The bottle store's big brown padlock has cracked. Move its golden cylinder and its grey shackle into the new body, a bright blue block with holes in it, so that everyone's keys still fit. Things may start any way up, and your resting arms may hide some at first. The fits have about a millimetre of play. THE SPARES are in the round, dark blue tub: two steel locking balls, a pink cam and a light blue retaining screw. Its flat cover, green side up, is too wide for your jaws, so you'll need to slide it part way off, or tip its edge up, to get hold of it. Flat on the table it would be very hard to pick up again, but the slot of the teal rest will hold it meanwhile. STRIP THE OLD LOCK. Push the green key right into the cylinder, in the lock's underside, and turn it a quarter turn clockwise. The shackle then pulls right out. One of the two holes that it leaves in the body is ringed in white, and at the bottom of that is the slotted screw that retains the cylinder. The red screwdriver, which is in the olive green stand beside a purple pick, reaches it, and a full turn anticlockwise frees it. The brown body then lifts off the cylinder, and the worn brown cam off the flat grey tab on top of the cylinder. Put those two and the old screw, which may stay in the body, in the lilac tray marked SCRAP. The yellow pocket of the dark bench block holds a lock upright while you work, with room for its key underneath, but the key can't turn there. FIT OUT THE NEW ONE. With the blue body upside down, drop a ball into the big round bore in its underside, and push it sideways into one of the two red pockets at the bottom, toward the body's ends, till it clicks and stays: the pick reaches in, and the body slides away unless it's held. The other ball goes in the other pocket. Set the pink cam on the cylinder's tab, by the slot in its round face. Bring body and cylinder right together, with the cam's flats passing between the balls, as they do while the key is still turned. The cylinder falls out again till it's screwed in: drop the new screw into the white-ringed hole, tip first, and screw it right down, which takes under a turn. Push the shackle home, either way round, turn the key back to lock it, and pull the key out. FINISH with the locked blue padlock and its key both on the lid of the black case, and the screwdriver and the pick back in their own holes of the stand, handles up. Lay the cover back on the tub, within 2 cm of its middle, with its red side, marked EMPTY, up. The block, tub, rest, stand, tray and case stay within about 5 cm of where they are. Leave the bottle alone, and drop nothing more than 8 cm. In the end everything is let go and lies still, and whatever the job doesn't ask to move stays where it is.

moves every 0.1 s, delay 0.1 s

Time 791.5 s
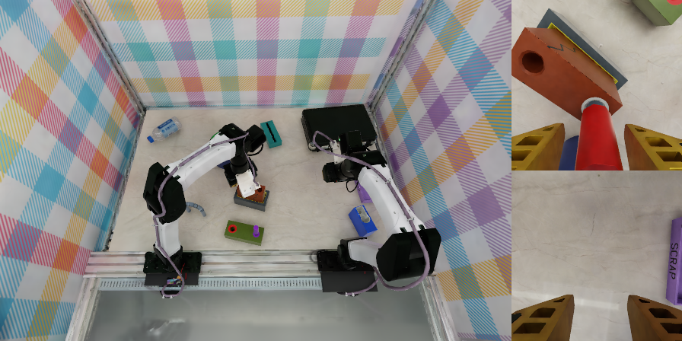C560 R565703365495594534599499515039 L483709355498600496409496459045

L499495500
L499495501
L499496501
L499497500
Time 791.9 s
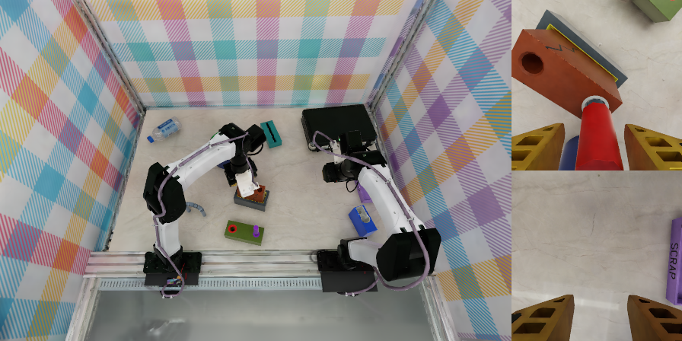C560 R565703365495594534599499515039 L483708356498600496408497461045

L499498499
hold
hold
hold
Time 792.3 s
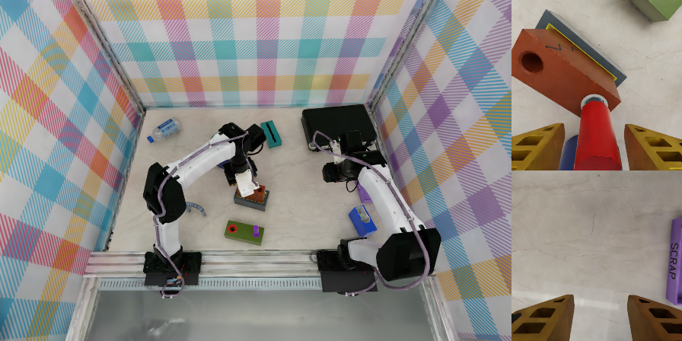C560 R565703365495594534599499515039 L483708355497600496408496461045

hold
L500499500501499499460
L500499500501499499460
L500499500501499499476
L500499500500499499476
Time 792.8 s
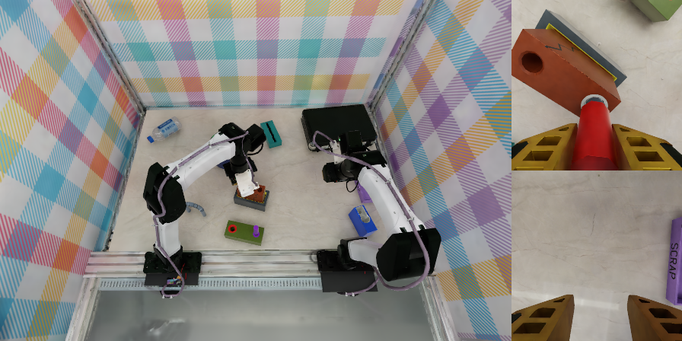C560 R565703365495594534599499515039 L483708355498600496408496461025

L500499500500499500476
L500501500
L501502499
L500502500500477500490
L500501500500455500490
L500501500500437501490
L500501500499428501490
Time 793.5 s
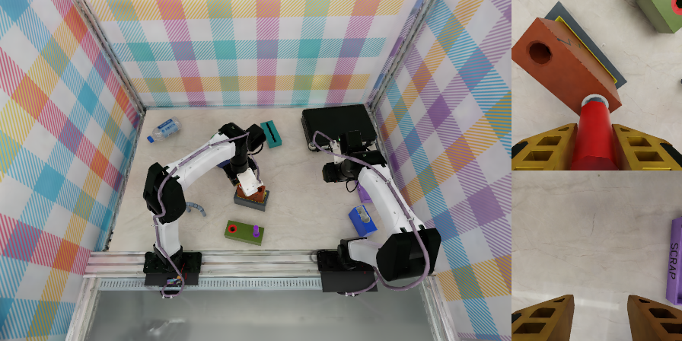C560 R565703365495594534599499515039 L484708355498600496424496435025

L500501500499423501490
L500501500499420501490
L500501500499419501490
L501501500499418501490
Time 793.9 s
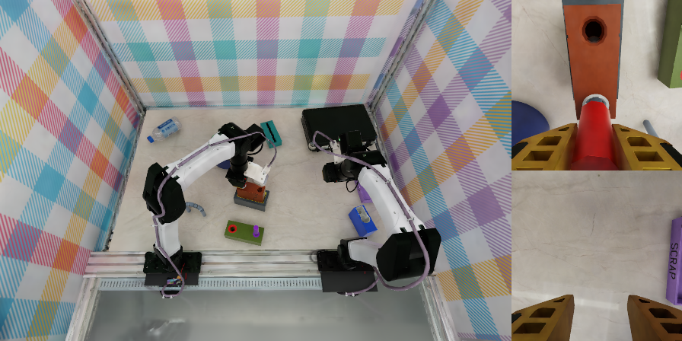C560 R565703365495594534599499515039 L485708355500600495488495401025

L501501501499418501490
L501501501499418501490
L501501501499418502490
L501501501499418502490
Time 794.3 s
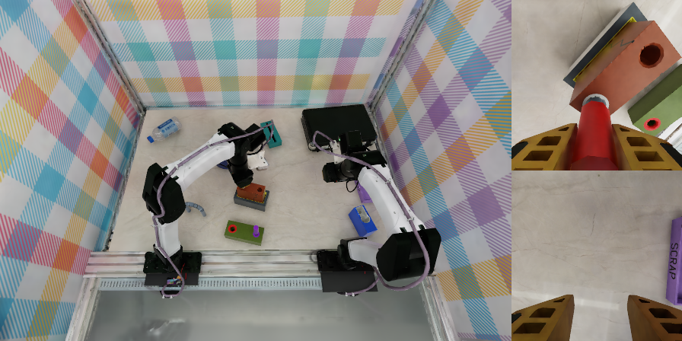C560 R565703365495594534599499515039 L486708356503600495562495422025

L501501502499418502490
L501501502499418501490
L501501502499418502490
L501500502499418502490
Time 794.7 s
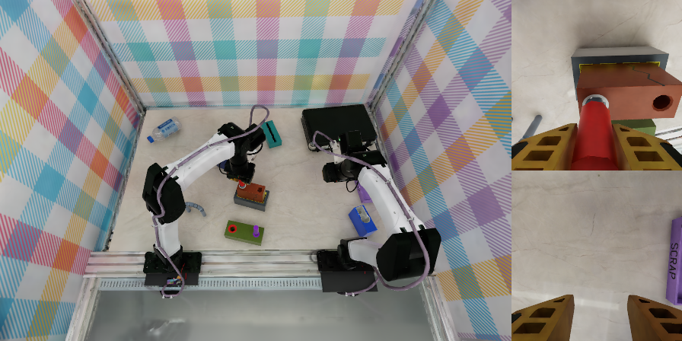C560 R565703365495594534599499515039 L486708358504600497599496488025

L501500502499418502490
L500500502499417502490
L500500502499418502490
L500499502499418502490
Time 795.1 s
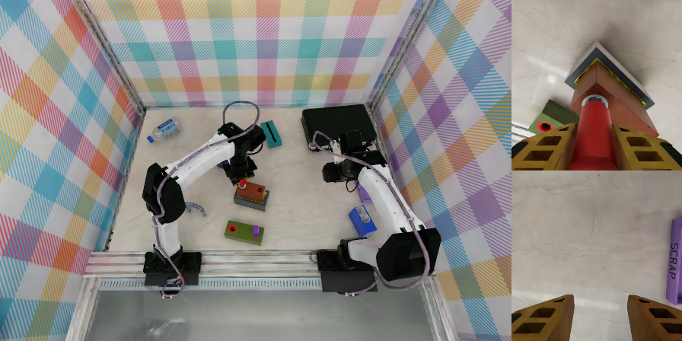C560 R565703365495594534599499515039 L485708359504600499579498562025

L499499501499440502490
L499500501500462501490
L499500501500481501490
L499500501500490501490
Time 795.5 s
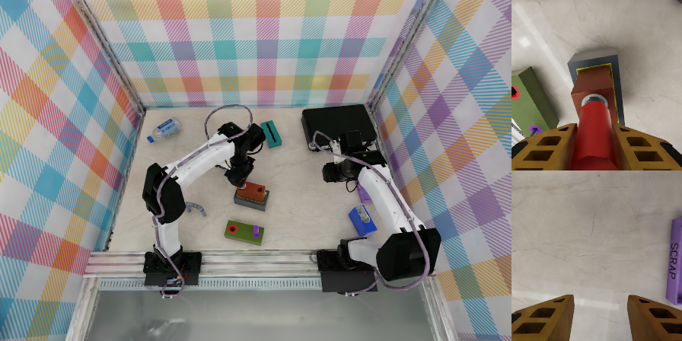C560 R565703365495594534599499515039 L484707359503600500542499591025

L499500501500495501490
L499500501500497501490
hold
hold
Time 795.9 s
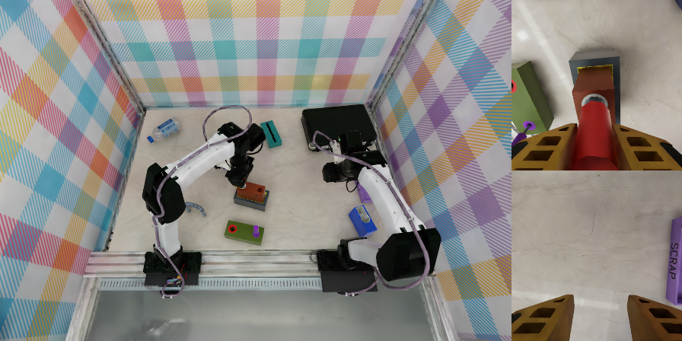C560 R565703365495594534599499515039 L484707359503600500537499593025

hold
L499487501
L499474501
L502462498502503498490
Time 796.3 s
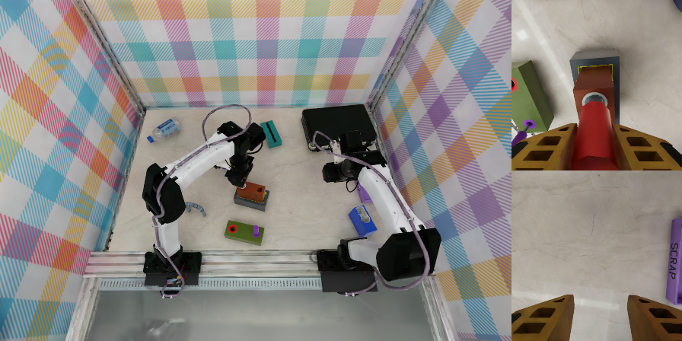C560 R565703365495594534599499515039 L484703359503600501537498593025

L504461495503504495490
L510468487502510492490
L517470480501516490490
L514478466500519492490
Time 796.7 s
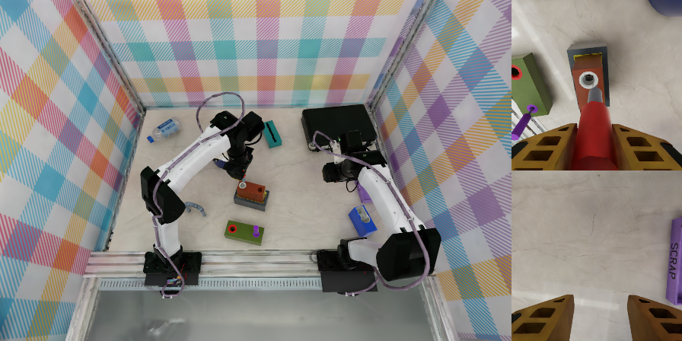C560 R565703365495594534599499515039 L486693359508600505540492591025

L508485455499520494490
L500493454497518497490
L491505456496515501490
L486515461495512504490
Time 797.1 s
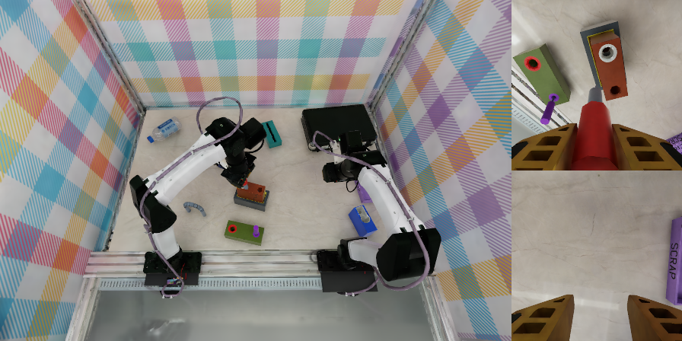C560 R565703365495594534599499515039 L486688347511599505553490584025

L483521461495511507490
L485524464499513505490
L486527467502514503490
L487529471504515501490
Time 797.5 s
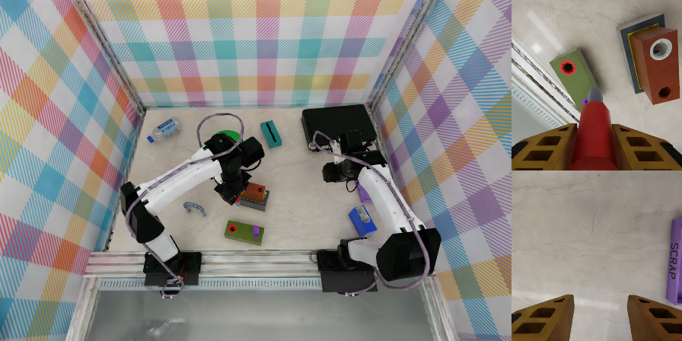C560 R565703365495594534599499515039 L479696333502600498562501579025

L492530478506516498490
L497530483507516496490
L500529487506515495490
L502524491506513495490
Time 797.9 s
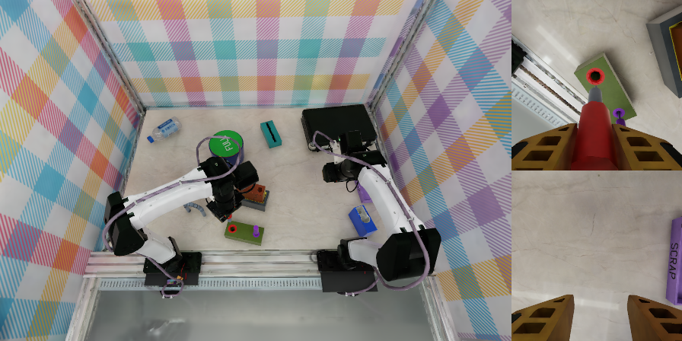C560 R565703365495594534599499515039 L474704324500600500572500570025

L505517496505510495490
L507516500504508496490
L508516502503506496490
L506517502503505497490
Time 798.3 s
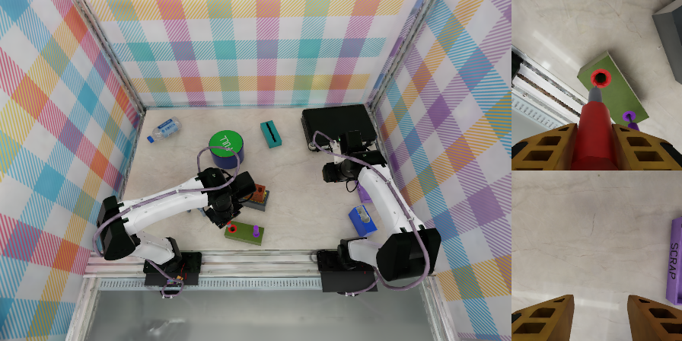C560 R565703365495594534599499515039 L474709322502600502575497566025

L506516502503505497490
L506514502503504497490
L506513502502504497490
L506513501502504497490
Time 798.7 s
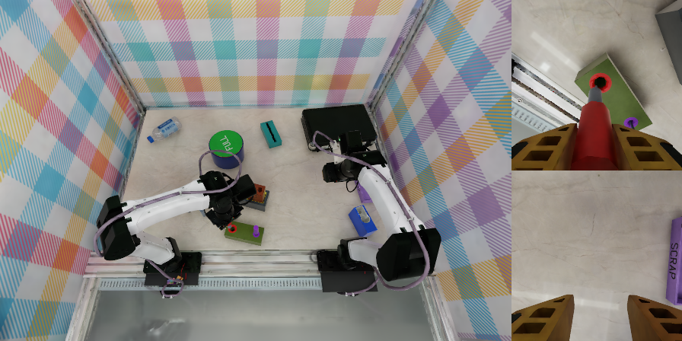C560 R565703365495594534599499515039 L474712323502600502575497566025

L505512501502504497490
L505510501502504498490
L505507501502504498490
L505506501502504498490
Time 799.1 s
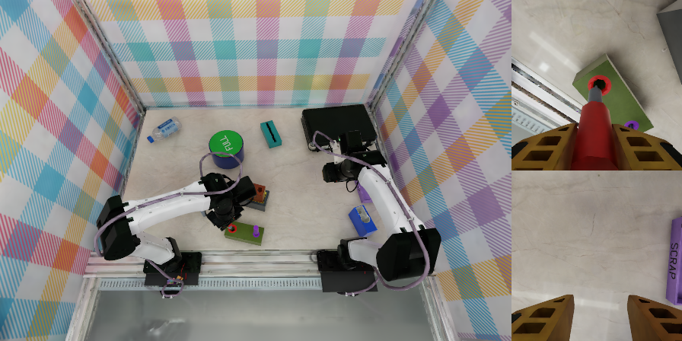C560 R565703365495594534599499515039 L474714323502600503575496566025

L504506500502504498490
L504506500501504498490
L503504500501504498490
L503501501501503498490
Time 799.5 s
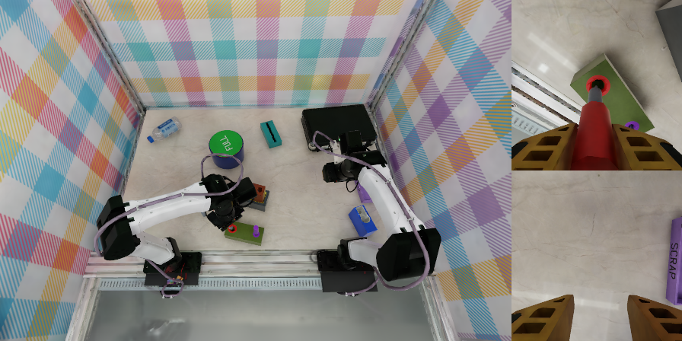C560 R565703365495594534599499515039 L475715323503600503577495564025

hold
hold
hold
hold
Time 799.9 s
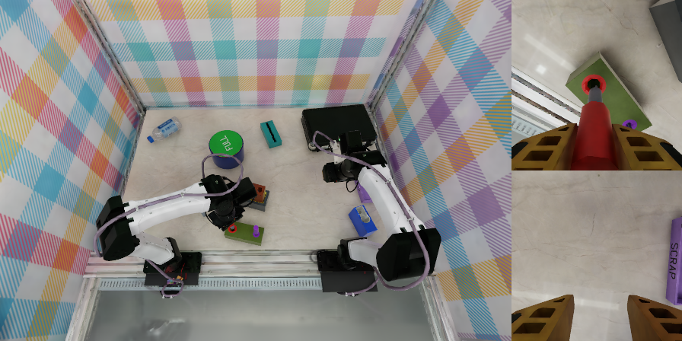C560 R565703365495594534599499515039 L476715323505600504578494563025

hold
L500503500500500502490
L500506500500500504490
L501507500500500505490
L500507501500499505490
L500507501500498504490
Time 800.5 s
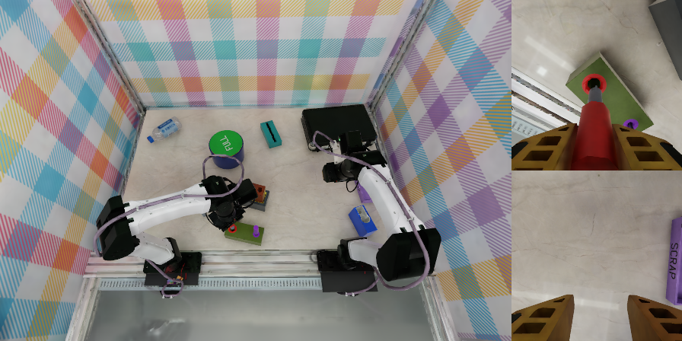C560 R565703365495594534599499515039 L476715323504600505579494561025

L500505502500498503490
L500505501499498503490
L500505501499498503490
L500505501499498503490
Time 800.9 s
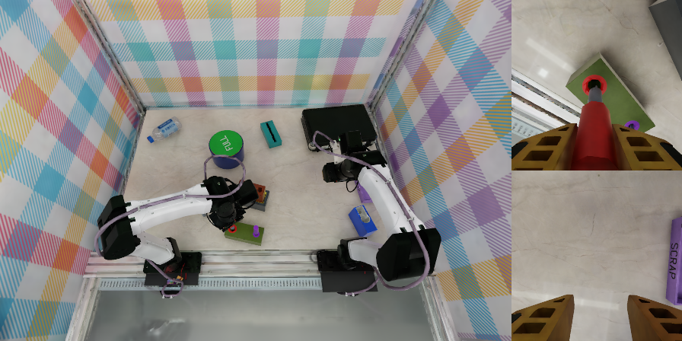C560 R565703365495594534599499515039 L476716323503600505579495561025

L500504501499498502490
L500502501
hold
hold
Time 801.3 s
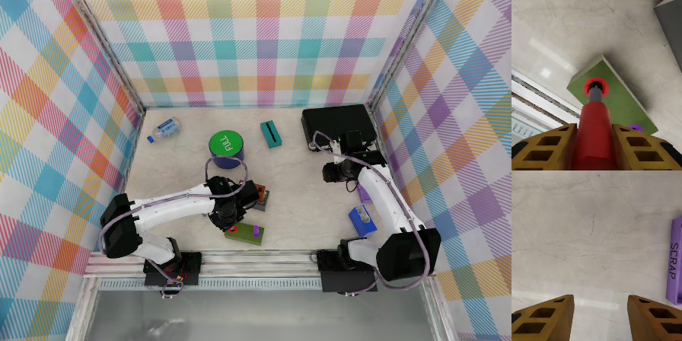C560 R565703365495594534599499515039 L476717323501600504579497562025

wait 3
L501503501
L501507501
L501513501
L499517500
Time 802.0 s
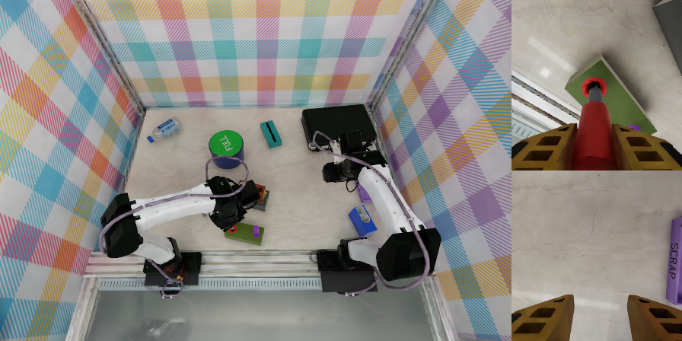C560 R565703365495594534599499515039 L476718323501600505578496562025

L498517499
L499514499
L500512500
L499512500
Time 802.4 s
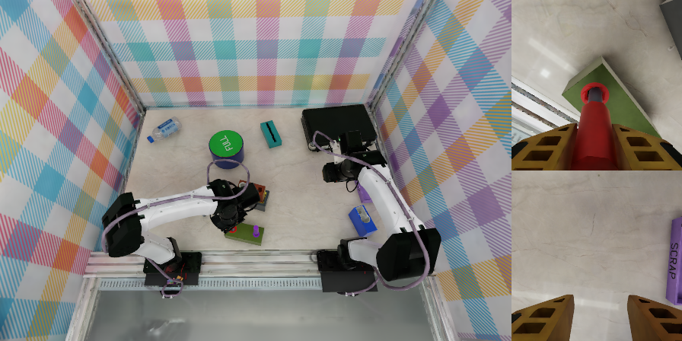C560 R565703365495594534599499515039 L476722323501600505578496562025

L499512500
L499512500
L499510500
L499507499
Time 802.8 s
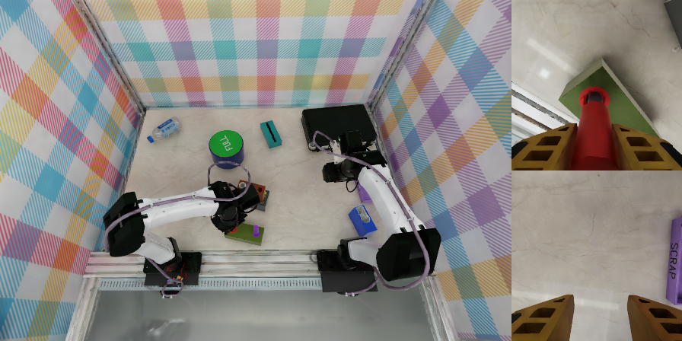C560 R565703365495594534599499515039 L476725323501600505578496562025

L499505499
L499504500
L499504500
L499504499
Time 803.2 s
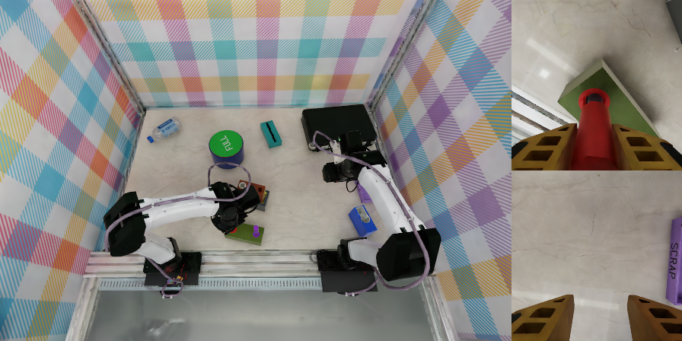C560 R565703365495594534599499515039 L476725323501600505578496562025

L499503499
L499502500
hold
hold
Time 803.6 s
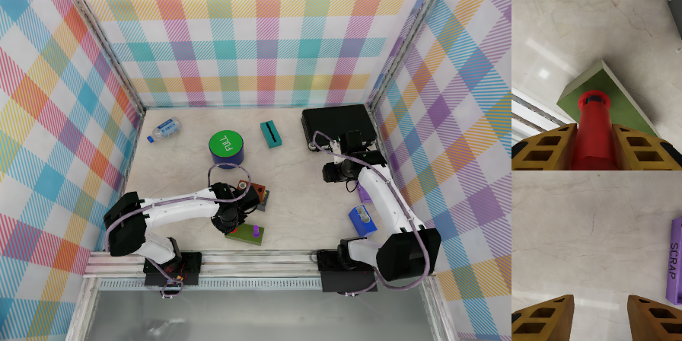C560 R565703365495594534599499515039 L476726323501600505578496562025

hold
R500500500500500500540 L499500500500500501514
R500500500500500500540 L499500500500500501514
R500500500500500500527 L499500500500500501512
R500500500500500500507
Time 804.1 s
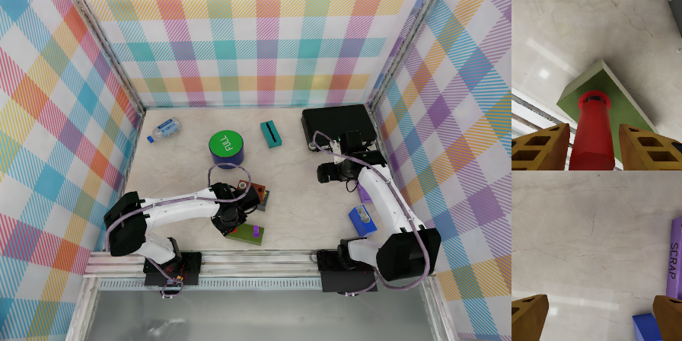C560 R565703365495594534599499515081 L476726323501600505578496562037

hold
hold
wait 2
R490501499499495499500 L499484500
R481501498499490499500 L499470499
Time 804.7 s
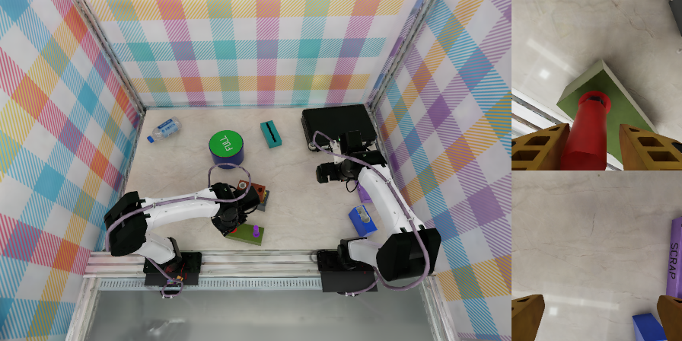C560 R565703365495594534599499515085 L476726323500600504578497562037

R470502496498485499500 L496457505501503500500
R462502495498481499500 L492451511503506499500
R469502496498484498500 L488461509503507500500
R471499496498484498500 L480467515504511501500
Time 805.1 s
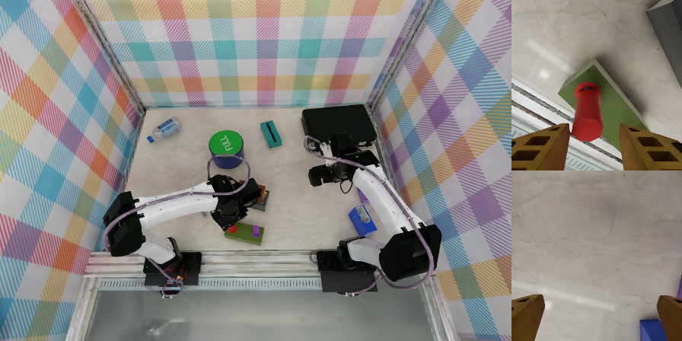C560 R554704362491594532595499531085 L476715326501600507579495561037

R471497497498484498500 L475472521506516501500
R470495498499484499500 L474474526507517501500
R469495496498483498500 L473475529509520500500
R468495495498482498500 L473476530509523500500
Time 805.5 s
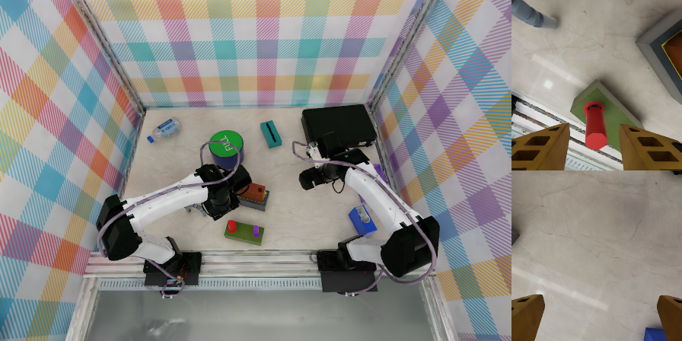C560 R546703361488595530590498544085 L469711334500599510585495552037

R468495495498482499500 L474479529509522500500
R469496494498482499500 L473481529510523501500
R468496492497482499500 L472482529511524501500
R467495492497482499500 L472484530511524500500
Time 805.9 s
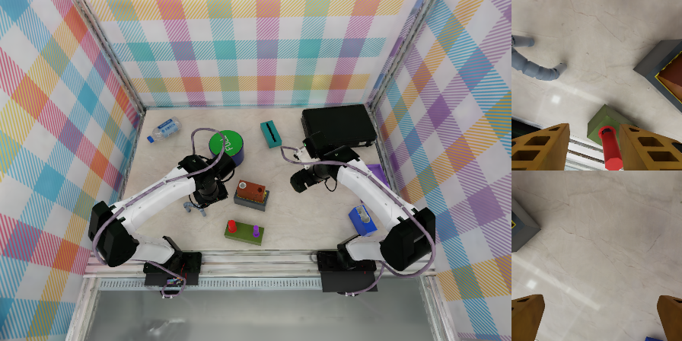C560 R537702359485595527581496559085 L459707343499599516593495537037

R466495492497481499500 L471487530512524500500
R466495491496481499500 L471491530512525501500
R467496491496481499500 L473493529512524502500
R466496490496481500500 L473493529513525502500
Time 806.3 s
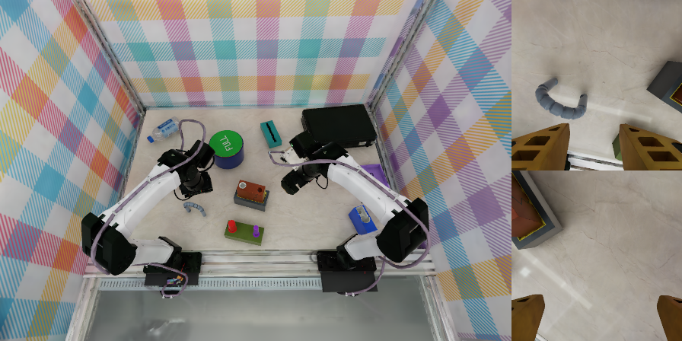C560 R527701358483596523569495572085 L446706351499598521597496522037

R465497489496480500500 L473493531514526501500
R466498489495481500500 L475492529514525500500
R461500489495478499500 L479492528514524499500
R457502488495477499500 L484493527514525499500
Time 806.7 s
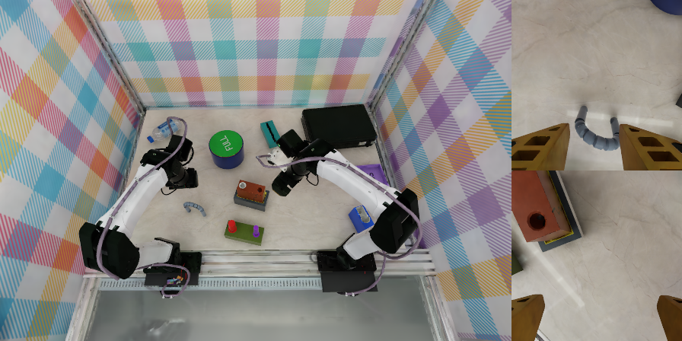C560 R518700356480596518556496583085 L434706357499596528600500506037

R466502489496481499500 L493493521512520498500
R469504489496483500500 L503491516511516497500
R472505491496484500500 L510489512510512496500
R470506491496484500500 L511490510509508495500
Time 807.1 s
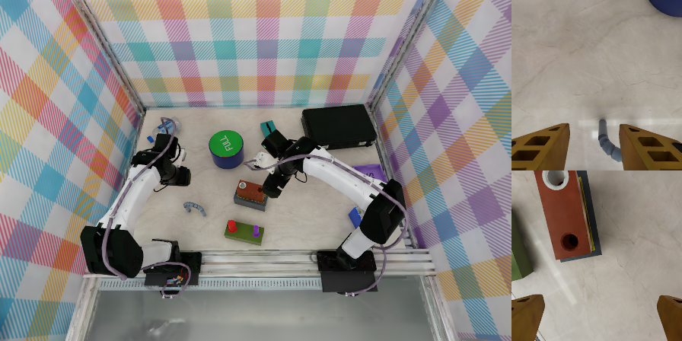C560 R508701354479597514541496591085 L430707360501595531600501493037

R472507490495485500500 L510490509508506495500
R478509492496489500500 L510490508508505495500
R484510493496492500500 L508491507506503496500
R487511494497494501500 L505494505504502497500
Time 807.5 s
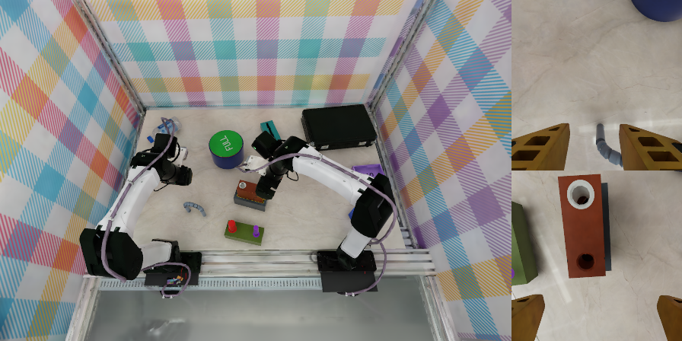C560 R503703353479597510532497595085 L432705362505593536599499489037

R487511494497495501500 L503498503
R487512494497495501500 L502499502
R486514495497495501500
R486516495497496501500
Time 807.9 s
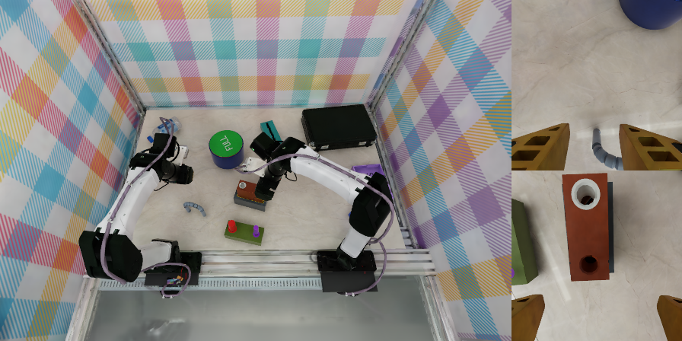C560 R502704353480597509530497595085 L433704363507593537599497488037

R487514495497496501500
R489513494497496501500
R491511494497497501500
R491511494497497501500
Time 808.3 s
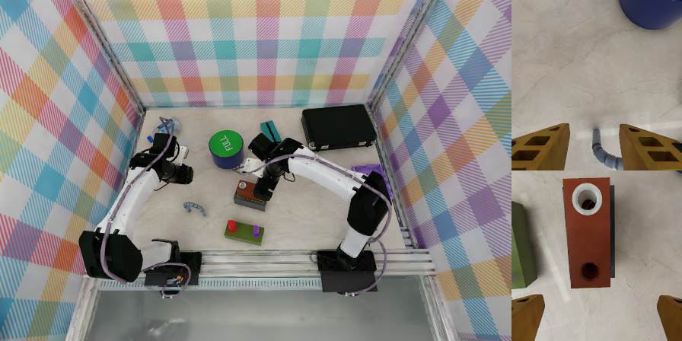C560 R501705353479597509530497595085 L433704363507593537599497488037

R492510494497497501500
R492510494497497501500
R493509495497497501500
R495506497498498501500
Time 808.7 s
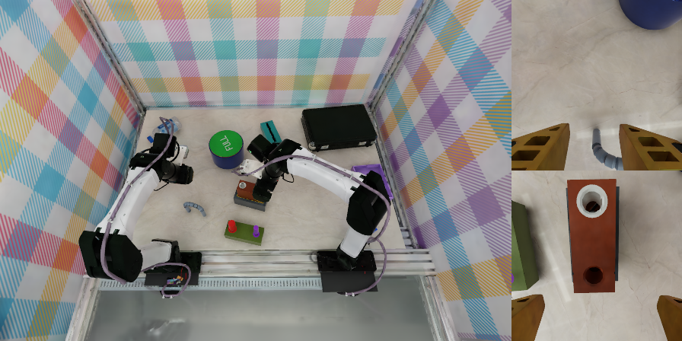C560 R499707352479597507528499596085 L433704363507593537599497488037

R497502499
hold
hold
hold
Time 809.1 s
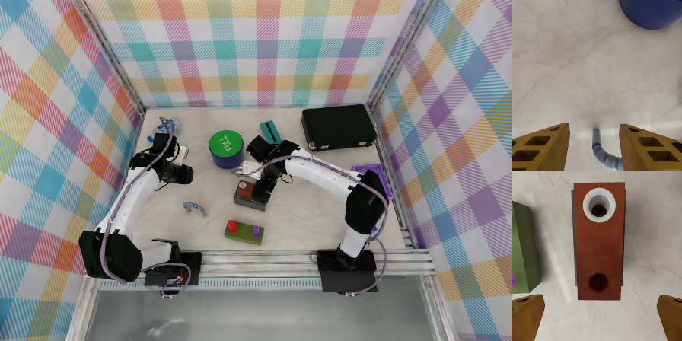C560 R499708351478597506527500596085 L433704363507593537599497488037

hold
R498510500
R495517501501499500500
R494522501
R494515503
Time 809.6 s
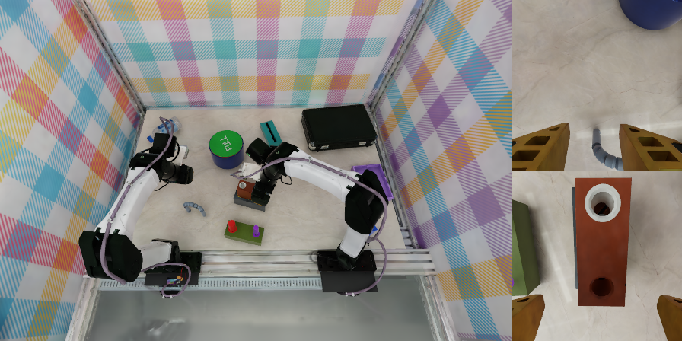C560 R498712350479598505526501597085 L433704363507593537599497488037

R494511505
R494509505
R495510504
R496511503
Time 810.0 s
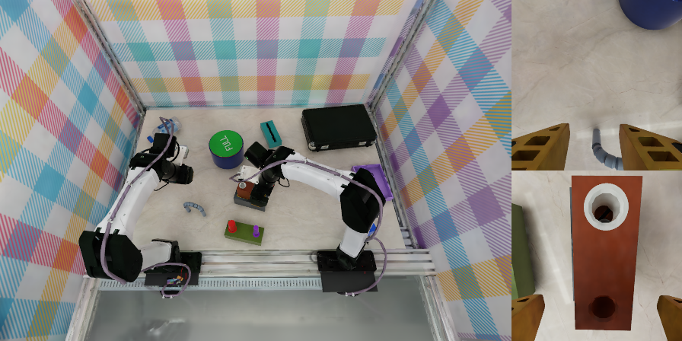C560 R497716351478597506526500597085 L433704363507593537599497488037

R496510503
R497509503
R497509503
R498507503
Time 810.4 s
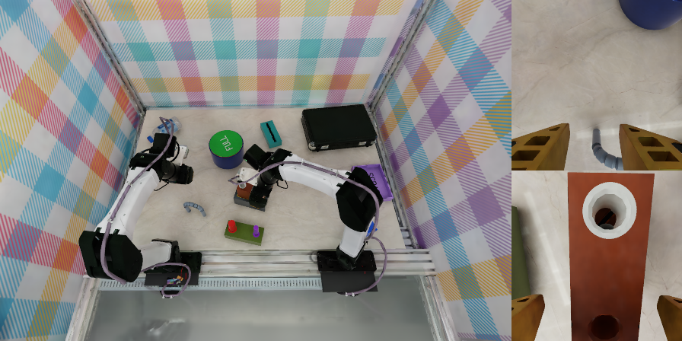C560 R496719351477597506525500597085 L433704363507593537599497488037

R499505503
R499502502
R500501502
hold
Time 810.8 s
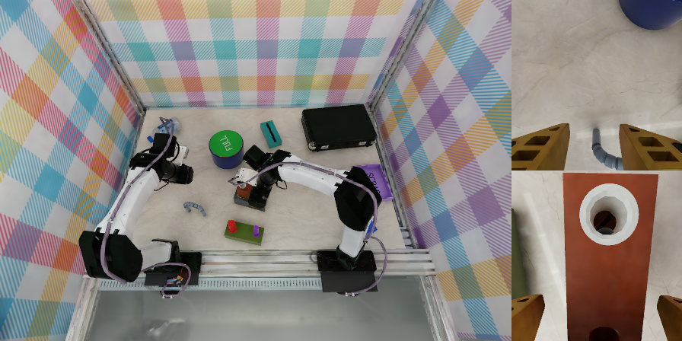C560 R495720352477597506525500597085 L433704363507593537599497488037

hold
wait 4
R501500501500501500460
R501500501500501500460
R501500501500500500460
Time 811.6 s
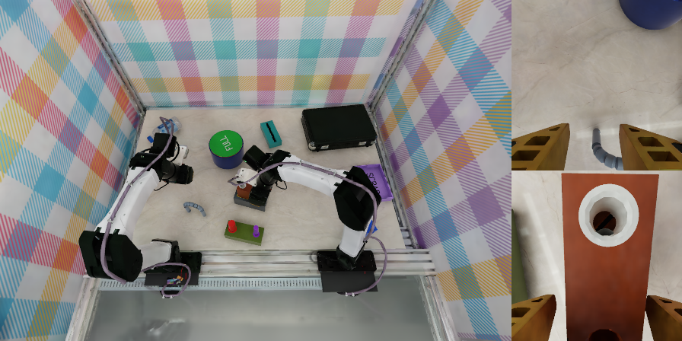C560 R495720352477597506526500597045 L433704363507593537599497488037

R501500501500500500460
R501500499500500500460
R500500499500500500460
R501500499500500500460
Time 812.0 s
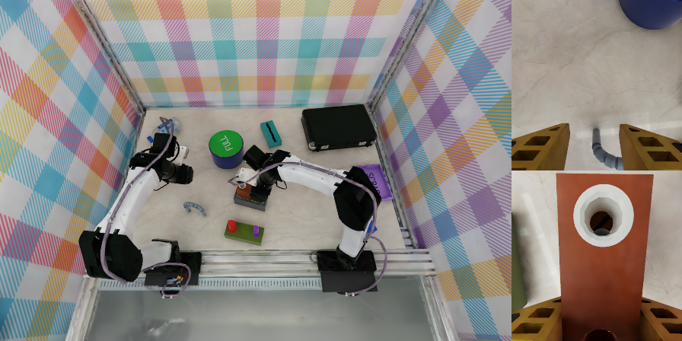C560 R495720352477597507526499597040 L433704363507593537599497488037

R501489499
R501477499
R501464499
R499452500
R500446501
R502445500
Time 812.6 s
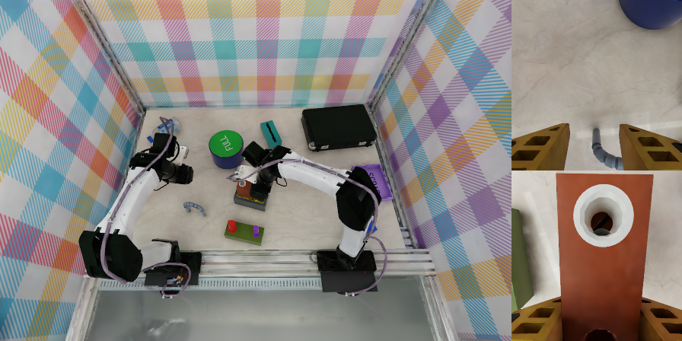C560 R495713352479598506526500597040 L433704363507593537599497488037

R515451505497504502490
R527457509494508502490
R533463511493510502490
R538470512493512502490
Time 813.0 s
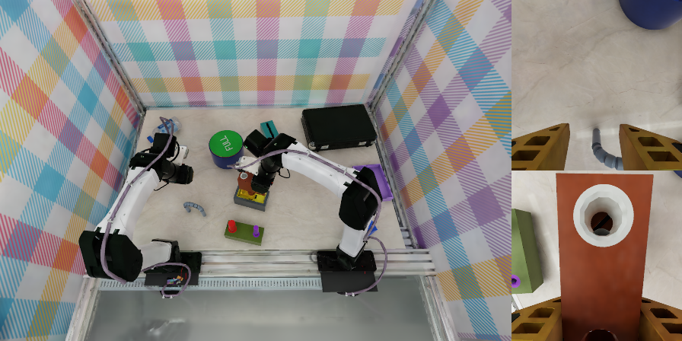C560 R501704356480598503533504594040 L433704363507593537599497488037

R538474509493511503490
R539475508493511504490
R528475504495508505490
R528477503497508505490
